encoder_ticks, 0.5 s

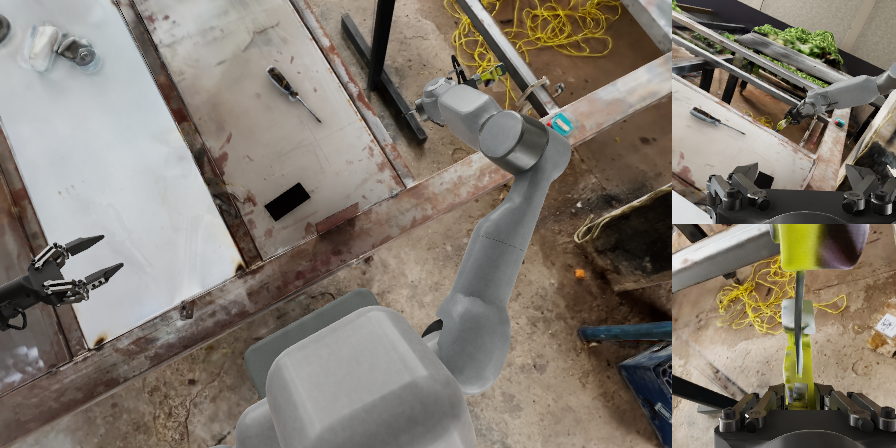R joints 51 41 -140 67 -150 22 20, 580 -689 -61, 36 -54 -76, -91 -2 -42, 28. L joints 74 28 -38 -93 -103 20 72, 425 218 348, 14 -94 -32, -88 -26 40, 88. Camera 87 -35 1103, 25 -14 -96, -48 -88 0
2630,2517,453,2812,340,2302,2280,28,2885,2369,1612,992,873,2281,2869,88

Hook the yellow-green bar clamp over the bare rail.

2434,2681,299,2717,344,2322,2356,0,2885,2369,1612,992,873,2281,2869,89
